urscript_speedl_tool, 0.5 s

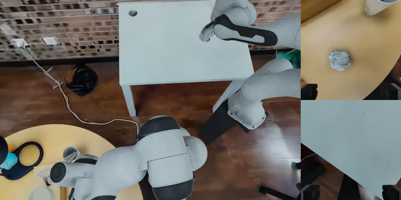R 315 985 714, 1 100 -2, 78 0 62, 78. L -271 1140 43, 18 98 -4, 32 -2 95, 78. Camera 1293, 0 94 35, 100 0 0

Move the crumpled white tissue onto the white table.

speedl(in_tool([0.000, 0.000, 0.000, 0.00, 0.00, 0.00]), a=5) # right
rq_move(1) # right
speedl(in_tool([-0.016, -0.069, 0.157, -0.03, -0.09, -0.31]), a=5) # left
rq_move(0) # left
